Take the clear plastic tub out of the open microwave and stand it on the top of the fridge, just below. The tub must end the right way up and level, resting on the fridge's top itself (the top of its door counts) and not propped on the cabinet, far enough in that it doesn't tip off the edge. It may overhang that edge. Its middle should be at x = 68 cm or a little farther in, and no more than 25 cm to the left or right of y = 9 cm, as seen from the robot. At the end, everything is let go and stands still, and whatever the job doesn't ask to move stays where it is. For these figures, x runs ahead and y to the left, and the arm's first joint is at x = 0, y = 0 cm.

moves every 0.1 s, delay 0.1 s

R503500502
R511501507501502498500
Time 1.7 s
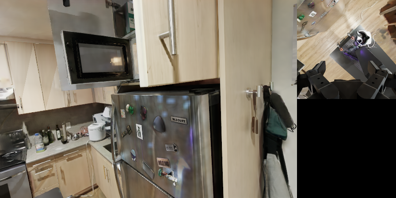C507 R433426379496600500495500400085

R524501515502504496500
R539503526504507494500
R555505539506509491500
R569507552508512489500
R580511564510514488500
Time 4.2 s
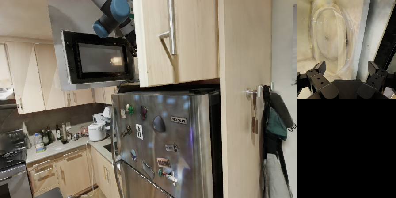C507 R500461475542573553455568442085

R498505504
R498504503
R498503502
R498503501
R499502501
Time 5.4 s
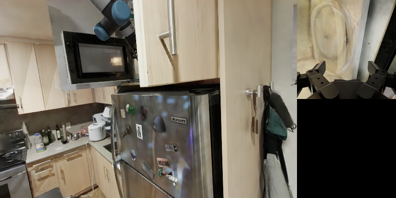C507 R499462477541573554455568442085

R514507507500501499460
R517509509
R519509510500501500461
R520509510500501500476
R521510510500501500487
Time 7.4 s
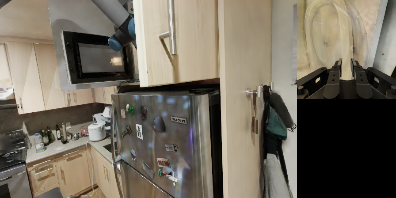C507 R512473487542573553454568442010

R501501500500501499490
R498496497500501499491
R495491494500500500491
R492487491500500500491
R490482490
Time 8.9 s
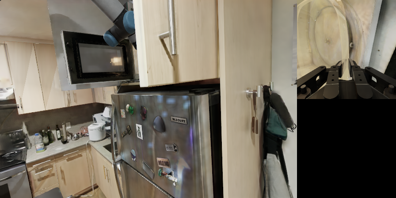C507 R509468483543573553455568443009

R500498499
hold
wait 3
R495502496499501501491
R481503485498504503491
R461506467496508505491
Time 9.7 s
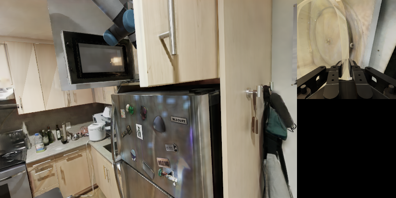C507 R508467482543573553454568443009

R438509447493512507491
R417512429491515509491
R404515415489517509491
R422512431491514507491
R422513429491513506494
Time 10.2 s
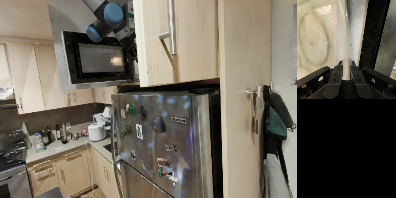C507 R487470464543581540441559445005

R429513434492512505494
R440511444494510504495
R457508460496507503495
R473505476497504502495
R485503488
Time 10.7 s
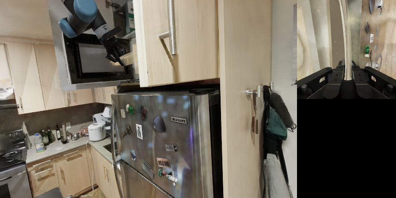C507 R471473448543585531433552448005

R492501495
R496501498
R497501500
hold
hold
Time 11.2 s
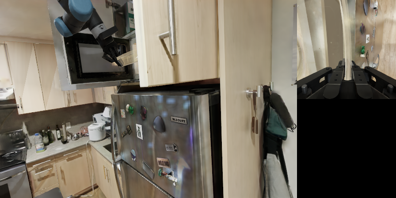C507 R468474446542586529432551448005

hold
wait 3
R503509501
R506532504502499500495
R508561507504498501495
R508587507505497501495
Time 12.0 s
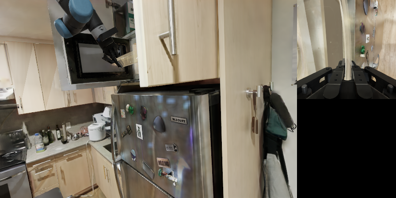C507 R468478447542586530432552448005

R505598505506496501495
R502587502505497501495
R500563499503498501495
R499540498
R499522498
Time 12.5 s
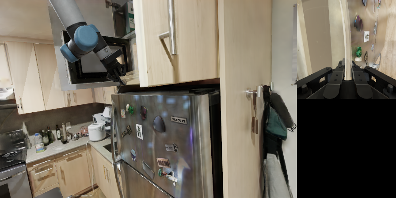C507 R469500448541584535434554448005

R500512498
R500507498
R501504498
R501503498
R501502499
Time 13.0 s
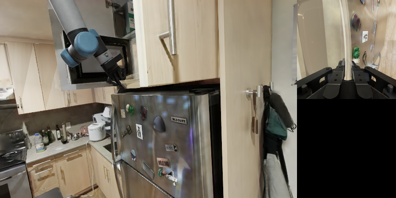C507 R469504448540584536433554448005

hold
hold
hold
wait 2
R500502501498500503495
R501506502495500505495
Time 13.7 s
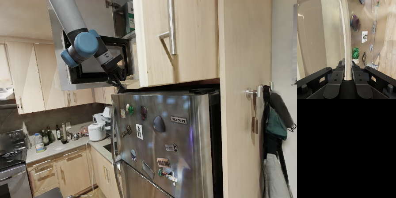C507 R469505448540585536433553448005

R502508502493500508495
R503508503492501508495
R503505503493500507495
R502505504493501506495
R502504504494500506495
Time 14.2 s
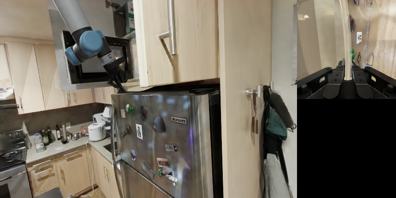C507 R470508448533590529429544445005

R502504504494500506495
R502503504494500506495
R502503504495500505495
R502503503495501505495
R501503503495501504495
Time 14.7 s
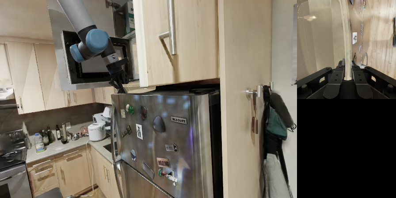C507 R470510448527594523426535443005

R501503503496501504495
R501503503497500503495
R501503503
R501503503
R501503503
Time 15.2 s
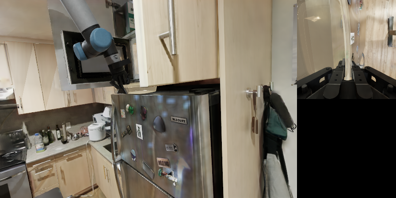C507 R471511448524595520425531442005

R502503503
R502503503
R502503504
R501502503
R501502503
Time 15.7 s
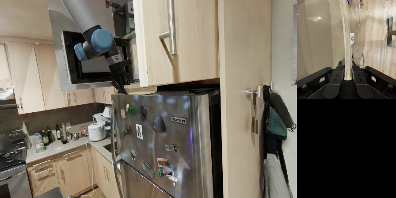C507 R471512449523595519425530442005

R501502503
R501503503
R501502503
R501501503
R500501502
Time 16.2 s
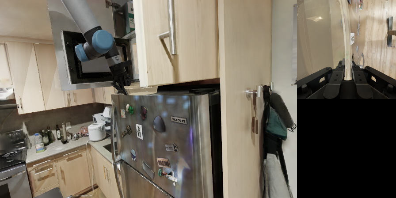C507 R471513449523595519424530442005

R500500502
hold
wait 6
R500500500500500500533
R500500500500500500533
R500500500500500500533
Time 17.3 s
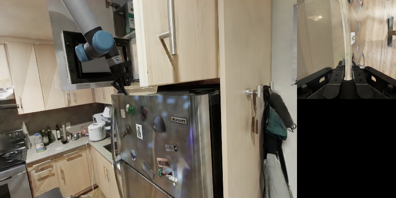C507 R471513450524595520425531442005

R500500500500500500533
R499496499500500500522
R498493498500500500506
R497487497
R495482496
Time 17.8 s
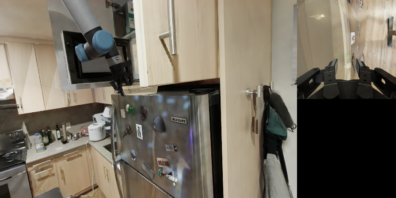C507 R471513450523595520425531442038

R495478495
R494478495
R494477495
R494476494
R494475494
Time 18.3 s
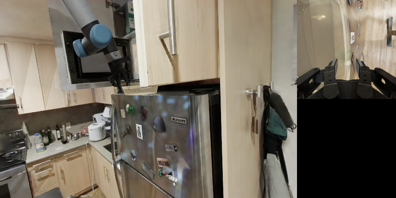C507 R470507449523595520425531442038

R494475494
R494477494
R494477494500500500540
R494476494500500500540
R494475494500500500540
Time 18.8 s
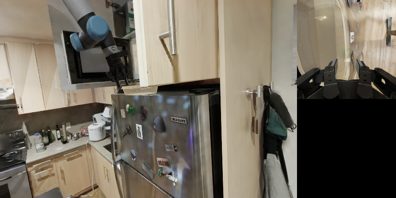C507 R468500447523595520425531442038

R494475494500500500540
R493475494500500500533
R493475494500500500518
R494479495500500500507
R496485496500500500507
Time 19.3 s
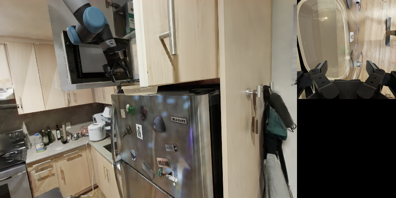C507 R467494446523595519425530442081

R497490497
R498494498
R499497498
R499498498
R499498498
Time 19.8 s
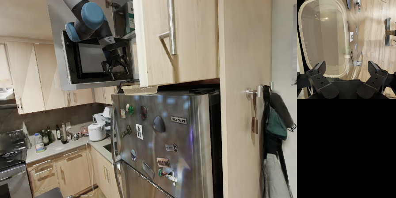C507 R466491445523595519425530442085

R499498498
hold
hold
hold
hold
hold
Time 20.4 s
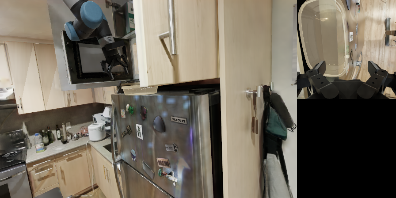C507 R466490445523595519425530441085

hold
hold
hold
hold
hold
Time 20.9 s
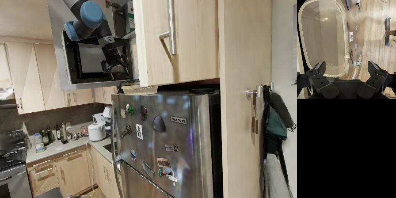C507 R466490445523595520425530442085

hold
hold
hold
hold
hold
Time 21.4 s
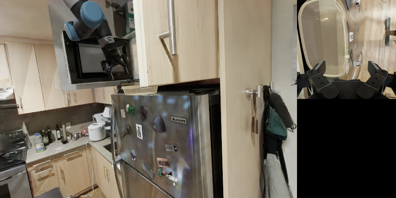C507 R466490445523595520425530442085

done
